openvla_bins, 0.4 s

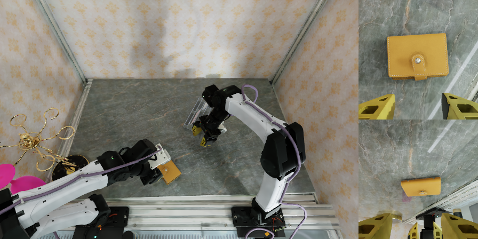R 80 84 784, -44 69 58, 48 72 -50, 43. L -89 198 746, 39 28 88, 55 69 -46, 39. Camera 829, 2 -56 -83

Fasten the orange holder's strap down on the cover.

done
